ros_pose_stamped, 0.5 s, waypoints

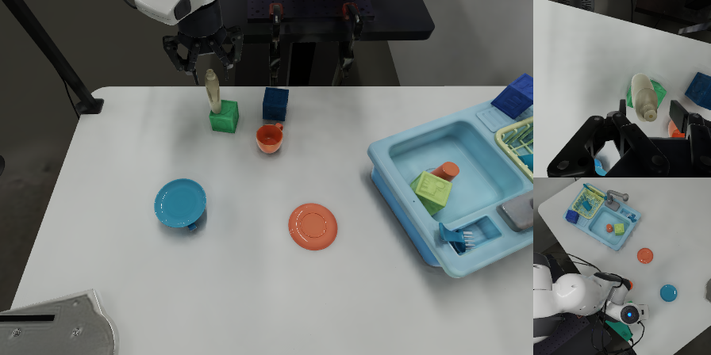R 357 -245 131, -1 -1 -100, -21 98 -1, 57. Camera 813 -144 558, -46 1 -89, 3 100 0
pose: {position: {x: 0.3573, y: -0.2450, z: 0.1311}, orientation: {x: 0.105, y: -0.994, z: 0.005, w: 0.003}}
gripper: {position: 0.0572}

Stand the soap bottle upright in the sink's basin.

pose: {position: {x: 0.3601, y: -0.2458, z: 0.1050}, orientation: {x: 0.105, y: -0.994, z: 0.002, w: 0.003}}
gripper: {position: 0.0581}
